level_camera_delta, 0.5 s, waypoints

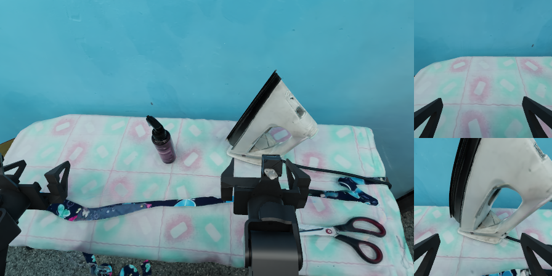R 71 432 204, 5 32 95, 100 0 -6, 99. L -389 460 230, 3 39 92, 100 2 -5, 99. Camera 560, -6 85 53, 100 7 0

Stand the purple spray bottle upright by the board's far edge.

L566503505505529495500
